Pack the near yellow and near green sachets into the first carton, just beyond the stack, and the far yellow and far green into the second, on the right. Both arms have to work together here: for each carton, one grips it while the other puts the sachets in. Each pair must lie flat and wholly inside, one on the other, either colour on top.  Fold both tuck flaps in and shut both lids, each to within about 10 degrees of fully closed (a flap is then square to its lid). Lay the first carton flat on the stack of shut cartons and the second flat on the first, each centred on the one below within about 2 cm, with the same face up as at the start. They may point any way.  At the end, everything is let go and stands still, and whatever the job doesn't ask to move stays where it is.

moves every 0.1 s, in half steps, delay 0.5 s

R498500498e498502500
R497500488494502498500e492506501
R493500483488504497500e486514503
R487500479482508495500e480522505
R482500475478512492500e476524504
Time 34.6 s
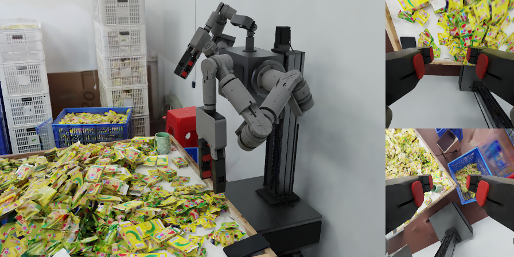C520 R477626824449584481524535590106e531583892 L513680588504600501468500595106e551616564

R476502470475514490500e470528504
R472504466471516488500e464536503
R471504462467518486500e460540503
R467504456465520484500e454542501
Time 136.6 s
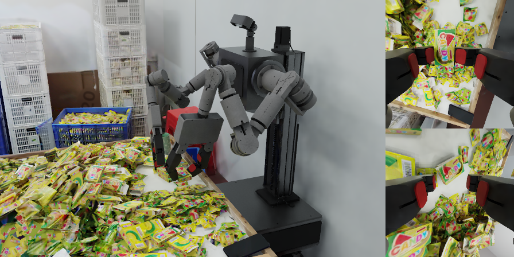C520 R454708687511580441516440422106e481657790 L486685613477596517589514543028e544638582

R534502502
R532502502500502498500
R534502502
R534502502500504500500
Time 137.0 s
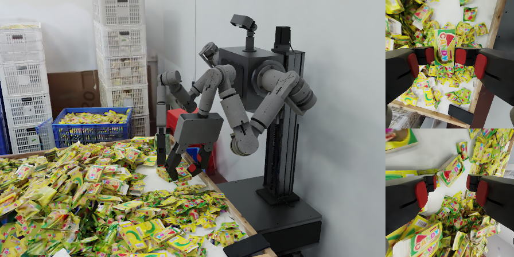C520 R457708689502581441504441419104e490664790 L486685613477596517589514543028e544638582

R532502502498504500500
R534502502498504498500
R534502502
R520486501
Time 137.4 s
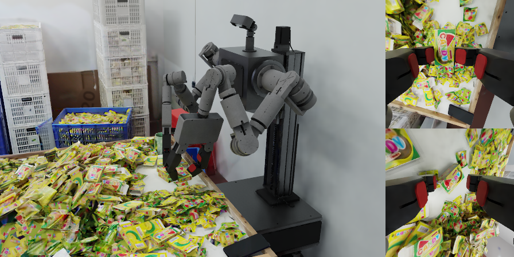C520 R464708689501581441503441420105e494666790 L486685613477596517589514543028e544638582

R506470500500498500500
R506476502498472500500
R510488505496448500500
R514492505496440498500
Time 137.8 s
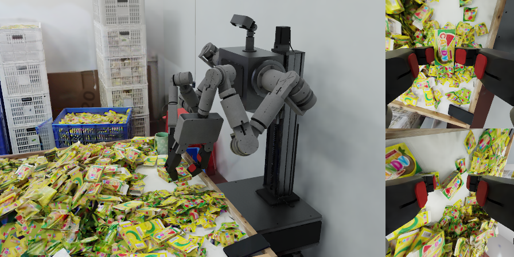C520 R470708689500580440501440420105e499668790 L486685613477596517589514543028e544638582

R514492505498438498500
R512492507496438500500e415428484
R512490505496436498500e424416471
R506492502498464498500
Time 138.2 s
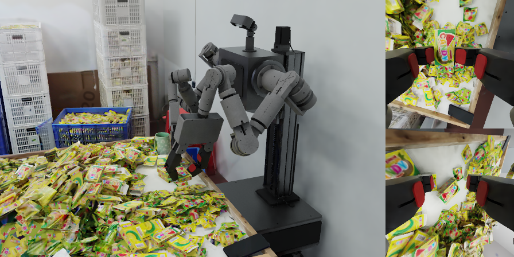C520 R475705689510580440512440421106e494665789 L486685613477596517589514543028e544638582

R498490498498492502500
hold
hold
hold
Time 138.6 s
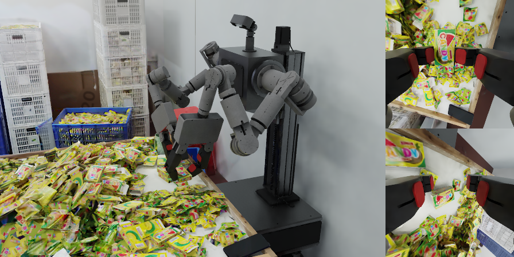C520 R477704691537578450545438435106e479654787 L486685613477596517589514543028e544638582

hold
R512502499498482498500
R524504498494464496500
R516506501496474496500
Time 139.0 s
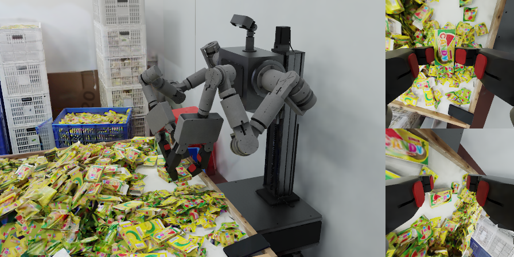C520 R477703691541578453551438441106e473647785 L486685613477596517589514543028e544638582

R502508502498492498500
R496510504
R494510504
R494510504e509502491
R494510504e509502489
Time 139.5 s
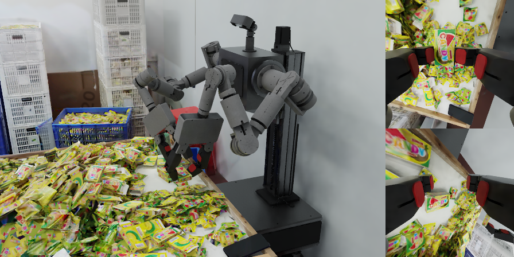C520 R480704692550577459558436450106e471643782 L486685613477596517589514543028e544638582

R493514508
R496510504
R503506492500516500500
R511502481500532498500
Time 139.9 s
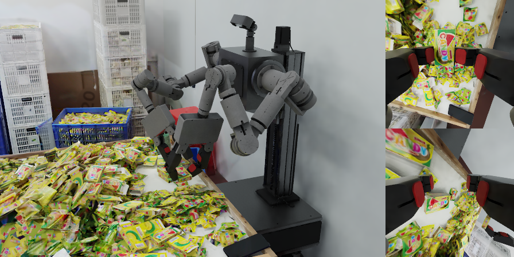C520 R479706692551576459559435452106e471642781 L486685613477596517589514543028e544638582

R516502477498536498500
R516502477498536500500
R516502477500536500500
R516502477500536498500
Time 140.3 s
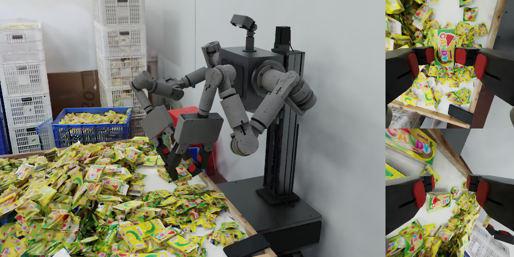C520 R478707692550576457558435451106e473644781 L486685613477596517589514543028e544638582

R514500477500538500500
R514502477500538500500
R512502475500536500500
R510500475500536500500
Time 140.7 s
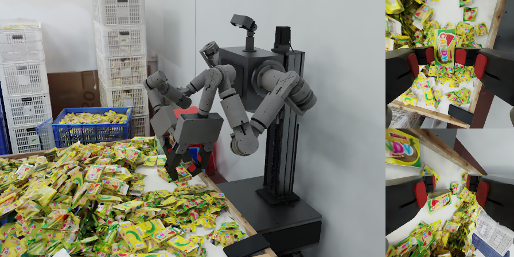C520 R481707687537575445543434438106e484657786 L486685613477596517589514543028e544638582

R512500475500536500500
R510502477500538500500
R500500500500500500500
R500500500500500500500
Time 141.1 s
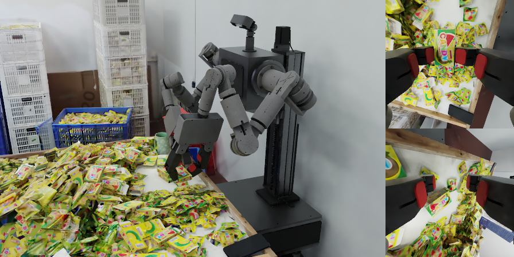C520 R483707682520575437524433429106e498667788 L486685613477596517589514543028e544638582

R490506505502508502500
R496502504
hold
hold
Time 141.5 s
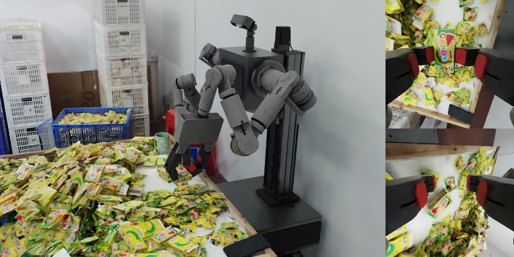C520 R484707680510575435511434426106e507670787 L486685613477596517589514543028e544638582

hold
R498474500
R498446500
R478448523496488498500
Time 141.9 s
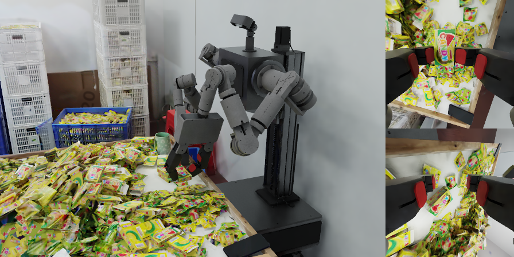C520 R483707680508575434510434426106e507670787 L486685613477596517589514543028e544638582

R459460543492478497500e424480533
R437470564488470497500e406478560
R424478579484464495500
R428478579484464495500
R428484579486468495500
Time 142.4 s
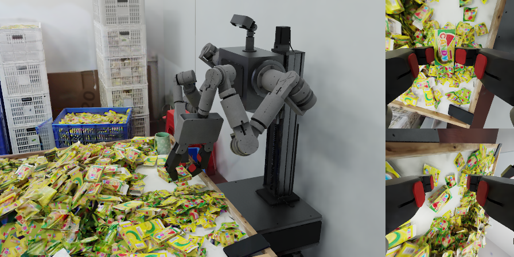C520 R483701681510575435511434425106e503668786 L486685613477596517589514543028e544638582

R449498569492482495500
R470512558496492498500
R484512531
R498502506
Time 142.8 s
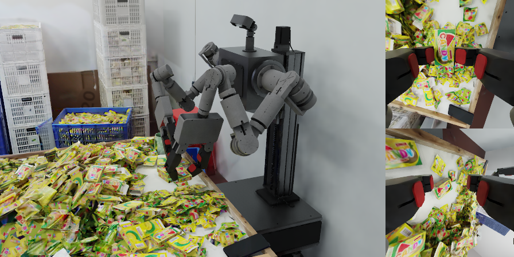C520 R469696695527569433525428436106e485662795 L486685613477596517589514543028e544638582

hold
hold
hold
R496512500498500498500
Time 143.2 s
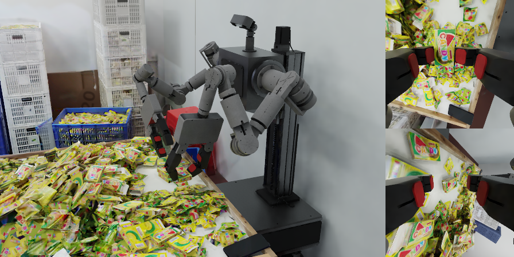C520 R460696709537565434531424443106e474655803 L486685613477596517589514543028e544638582

R494526500
R494522502
R496516506
R495514508
R495514508
R504508494
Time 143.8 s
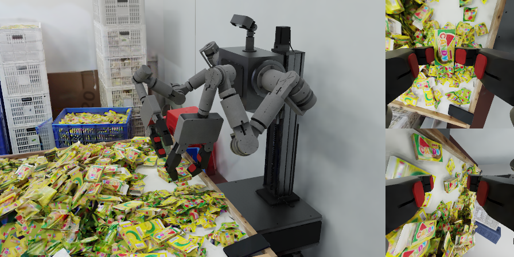C520 R459698709538564433531423444106e474655804 L486685613477596517589514543028e544638582

R511502479
R514500475
R516500473
R514500473
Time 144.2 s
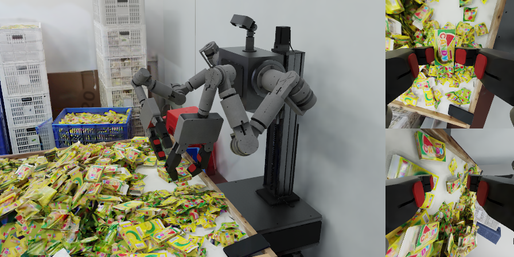C520 R459701710539563433531423445106e475656805 L486685613477596517589514543028e544638582

R514500473
R514500473
R516502473
R516502475
